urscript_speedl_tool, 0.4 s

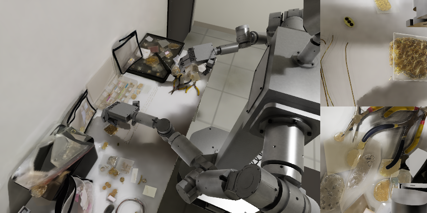R 200 829 862, -5 100 3, 92 6 -38, 89, tips -59 -44 148, -87 -146 147, -62 -165 144, -6 -90 63. L -193 905 560, 6 99 -10, -99 6 8, 103, tips -61 58 143, -82 172 130, -63 201 126, -11 105 33. Camera 954, 0 81 59, 100 0 0

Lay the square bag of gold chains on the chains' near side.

speedl(in_tool([0.000, 0.000, 0.000, 0.00, 0.00, 0.00]), a=5) # right
rq_move(68) # right
set_thumb([0.000, 0.000, 0.000]) # right
set_index([0.000, 0.000, 0.000]) # right
set_middle([0.000, 0.000, 0.000]) # right
set_ring([0.000, 0.000, 0.000]) # right
speedl(in_tool([0.011, 0.088, 0.010, -0.15, 0.25, 0.70]), a=5) # left
rq_move(42) # left
set_thumb([0.000, 0.000, 0.000]) # left
set_index([0.000, 0.000, 0.000]) # left
set_middle([0.000, 0.000, 0.000]) # left
set_ring([0.000, 0.000, 0.000]) # left
